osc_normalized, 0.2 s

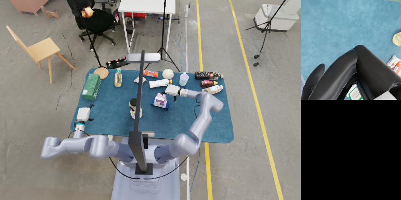R 448 -179 194, -23 20 -95, 45 89 8, 94, tips -25 76 135, -35 157 140, -32 79 89, -45 82 71, -59 81 57. L 321 416 173, 45 -28 -85, 88 -5 48, 93, tips -1 75 138, 12 156 144, 18 81 91, 33 83 75, 50 82 65. Camera -190 -37 1274, 50 0 -87, 0 -100 0

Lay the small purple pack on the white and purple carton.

[-0.043, -0.077, -0.009, 0.028, -0.028, -0.082, -1.00, 0.000, 0.000, 0.000, 0.000, 0.000, 0.000, 0.000, 0.000, 0.000, 0.000, 0.000, 0.000, 0.000, 0.000, 0.000, 0.000, 0.000, 0.000, 0.000, 0.000, 0.000, -0.95, 0.000, 0.000, 0.000, 0.000, 0.000, 0.000, 0.000, 0.000, 0.000, 0.000, 0.000, 0.000, 0.000, 0.000, 0.000]
